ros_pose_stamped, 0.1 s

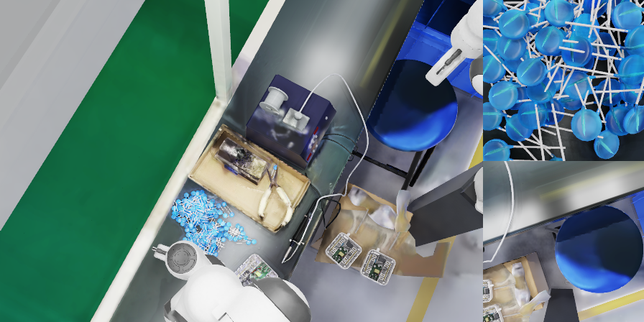R 334 -385 320, 0 0 -100, 2 -100 0, 78. L 425 394 15, 0 0 -100, -90 -44 0, 22. Camera 274 354 1489, 18 -17 -97, -68 -73 0
right_pose: {position: {x: 0.3340, y: -0.3852, z: 0.3202}, orientation: {x: 1.000, y: 0.012, z: 0.001, w: 0.002}}
right_gripper: {position: 0.0779}
left_pose: {position: {x: 0.4254, y: 0.3937, z: 0.0151}, orientation: {x: 0.849, y: -0.528, z: 0.000, w: 0.002}}
left_gripper: {position: 0.0222}

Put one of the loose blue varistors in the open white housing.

left_pose: {position: {x: 0.4259, y: 0.3942, z: 0.0097}, orientation: {x: 0.849, y: -0.528, z: 0.001, w: 0.002}}
left_gripper: {position: 0.0241}
